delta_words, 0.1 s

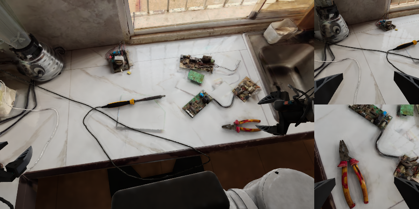R 401 626 214, -42 88 22, 24 -12 96, 89. L -428 533 78, 15 60 79, 98 0 -19, 90. Camera 733, 0 92 38, 100 0 0

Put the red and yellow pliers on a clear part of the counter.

R right 12 down 38 near 21 tipnear 7 ccw 14 tipright 6
